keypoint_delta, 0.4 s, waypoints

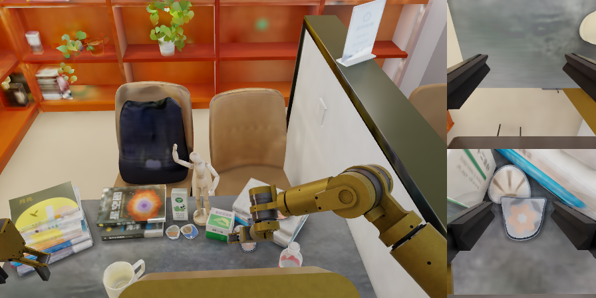R 96 993 689, -4 86 50, 100 0 8, 73. L -489 822 445, 2 100 2, 100 -2 7, 91. Camera 1014, 1 65 76, 100 -1 0

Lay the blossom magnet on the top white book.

R501511500504501500495501498 L500500500500500500500500500
